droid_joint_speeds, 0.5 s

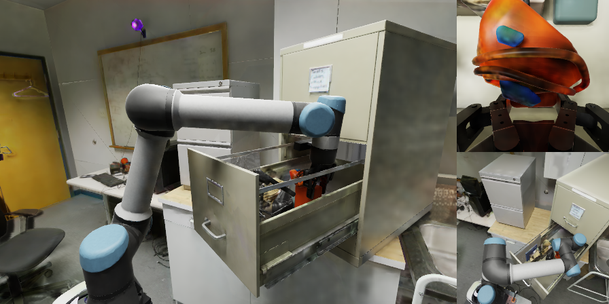R joints -237 -70 75 -92 -85 -123, 468 -439 278, 5 10 -99, 91 -40 0, 53. Camera -249 -574 580, 81 54 -23, 54 -84 -4

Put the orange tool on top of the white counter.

[0.00, 0.00, -0.03, 0.03, 0.00, 0.00, 0.85]
